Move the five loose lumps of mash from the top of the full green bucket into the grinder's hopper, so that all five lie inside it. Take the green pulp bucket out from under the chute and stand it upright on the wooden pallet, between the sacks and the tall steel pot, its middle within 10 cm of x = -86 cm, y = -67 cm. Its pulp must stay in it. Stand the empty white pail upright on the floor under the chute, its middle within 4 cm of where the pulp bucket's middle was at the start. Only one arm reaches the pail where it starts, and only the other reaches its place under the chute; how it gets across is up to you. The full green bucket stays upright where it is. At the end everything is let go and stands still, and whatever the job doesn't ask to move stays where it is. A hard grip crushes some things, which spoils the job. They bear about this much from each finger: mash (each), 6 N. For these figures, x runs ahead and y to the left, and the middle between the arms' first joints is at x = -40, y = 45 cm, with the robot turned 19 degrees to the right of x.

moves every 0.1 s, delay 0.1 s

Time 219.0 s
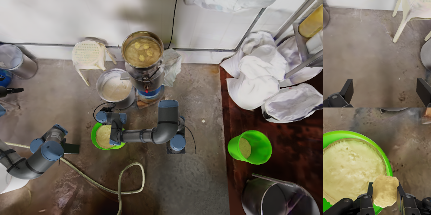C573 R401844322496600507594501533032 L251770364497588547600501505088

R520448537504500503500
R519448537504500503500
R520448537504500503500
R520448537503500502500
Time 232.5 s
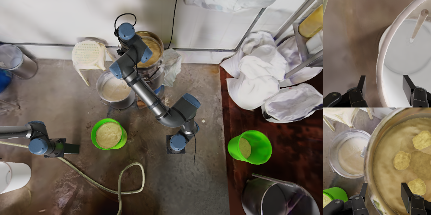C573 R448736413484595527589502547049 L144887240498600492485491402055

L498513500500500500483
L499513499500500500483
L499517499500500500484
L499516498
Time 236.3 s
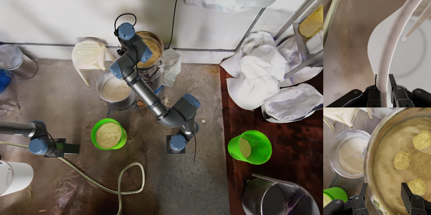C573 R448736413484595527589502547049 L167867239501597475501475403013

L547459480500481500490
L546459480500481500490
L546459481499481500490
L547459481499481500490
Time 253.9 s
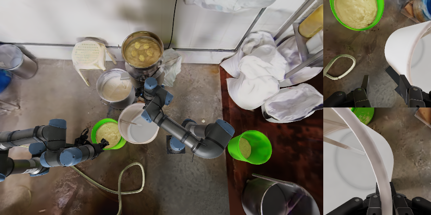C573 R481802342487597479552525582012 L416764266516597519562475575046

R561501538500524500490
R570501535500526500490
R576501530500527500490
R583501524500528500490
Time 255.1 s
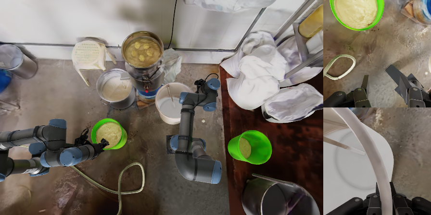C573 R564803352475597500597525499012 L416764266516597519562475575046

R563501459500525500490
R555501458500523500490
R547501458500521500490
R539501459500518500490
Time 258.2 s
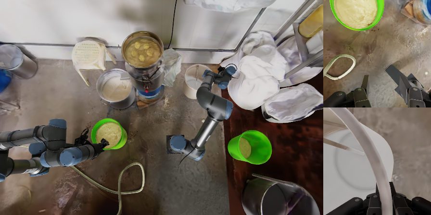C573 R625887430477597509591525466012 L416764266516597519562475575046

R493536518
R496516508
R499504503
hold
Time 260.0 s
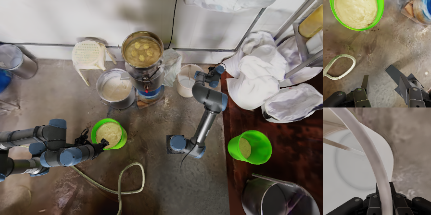C573 R611900439476597509591525467012 L416764266516597519562475575046

R484500506
R484499506
R488498505
R487498505
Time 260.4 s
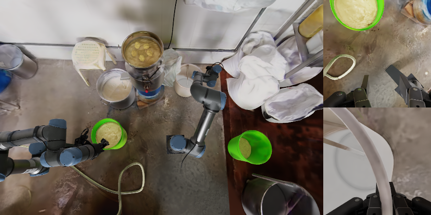C573 R605901441476597508591525467012 L416764266516597519562475575046

R487498505
R484498505
R485497506
R484497506
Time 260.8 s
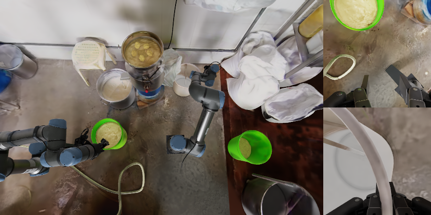C573 R600901443476597508591525467012 L416764266516597519562475575046

R485497506
R488498504
R488498505
R487498505
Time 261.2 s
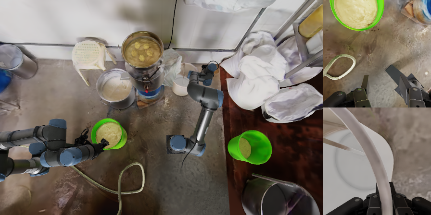C573 R595901445476597508591525467012 L416764266516597519562475575046

R484498506
R485498505
R485498506
R485498506
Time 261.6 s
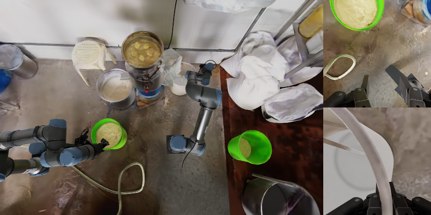C573 R589901447476597508591525467012 L416764266516597519562475575046

R487498505
R487498505
R487498505
R485498506
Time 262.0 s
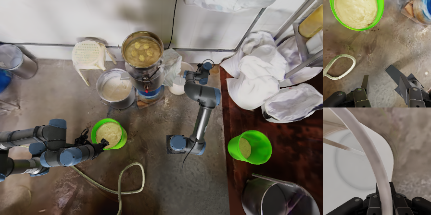C573 R584901449476597508591525467012 L416764266516597519562475575046

R485498506
R485498506
R485498506
R488498504
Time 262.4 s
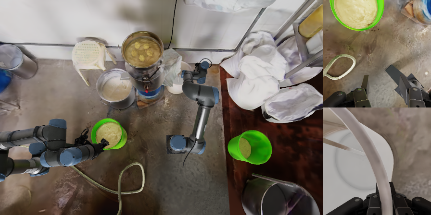C573 R579901451476597508591525467012 L416764266516597519562475575046

R490500504
R491501503
R492502503
R494504502
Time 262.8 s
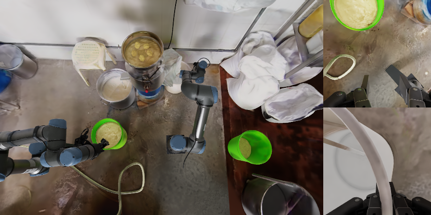C573 R575901452476597509591525467012 L416764266516597519562475575046

R497505501
R498505500
R500503500
R500503500
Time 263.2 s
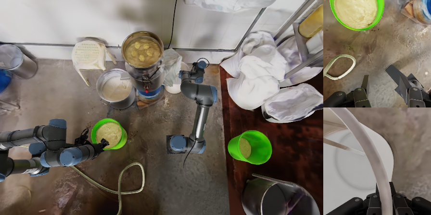C573 R574902453476597509591525467012 L416764266516597519562475575046

R501502500500500500533
R501501500500500500533
R501500500500500500533
R501501499499500500521
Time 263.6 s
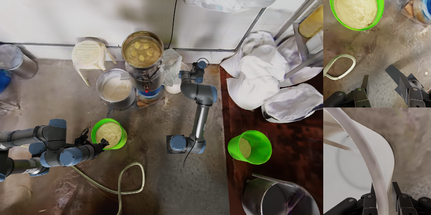C573 R573902453476597509591526467031 L416764266516597519562475575046

R501501499499500500507
hold
hold
hold
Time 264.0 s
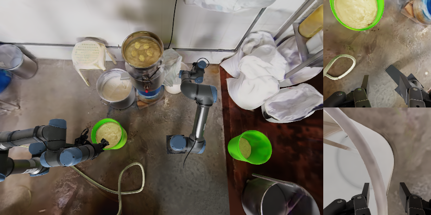C573 R574903453476597508591525467045 L416764266516597519562475575046

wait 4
R502491499
R505481498
R511459497
R515443496
R526438492
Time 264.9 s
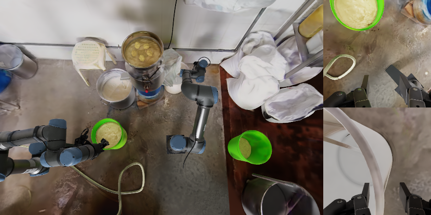C573 R576895451476597507591525467045 L416764266516597519562475575046

R534442490
R541446488
R541447487
R542447487
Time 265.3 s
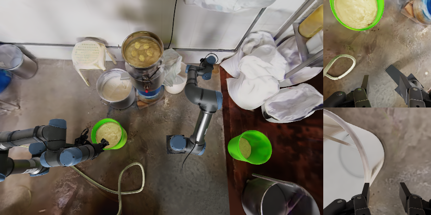C573 R590873446476597507591525467045 L416764266516597519562475575046

R543448487
R528465492
R512483497
R499496501
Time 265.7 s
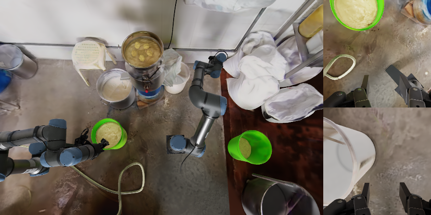C573 R601861443476597507591525467045 L416764266516597519562475575046

R499497502
R499497501
R500497501
R500498501
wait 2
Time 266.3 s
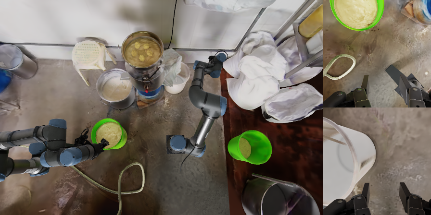C573 R601860443476597508591525467045 L416764266516597519562475575046

hold
hold
hold
hold
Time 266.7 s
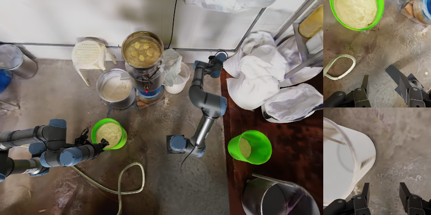C573 R601860443476597508591525467045 L416764266516597519562475575046

hold
hold
hold
hold
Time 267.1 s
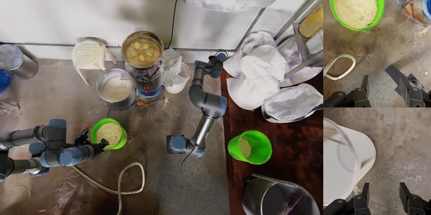C573 R601860443476597508591525467045 L416764266516597519562475575046

hold
hold
hold
hold
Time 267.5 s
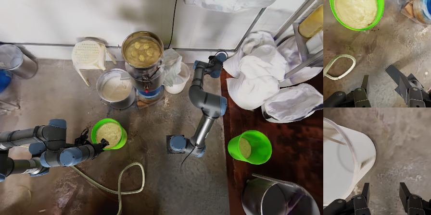C573 R601860443476597508591525467045 L416764266516597519562475575046

done
